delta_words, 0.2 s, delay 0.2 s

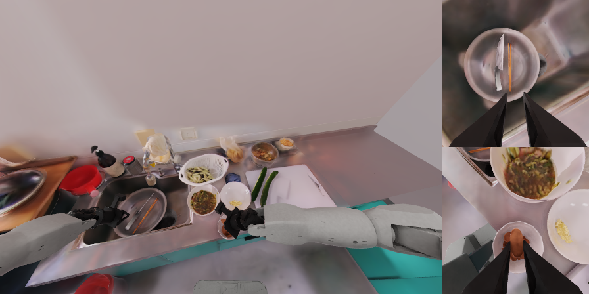R 28 705 215, -40 88 25, 53 0 85, 22. L -510 753 265, 13 91 40, 95 0 -31, 29. Base. Camera 998, 0 69 72, 100 0 0

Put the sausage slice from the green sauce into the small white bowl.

R right 4 down 17 near 1 cw 1 close 1 L right 0 open 1 B500500500
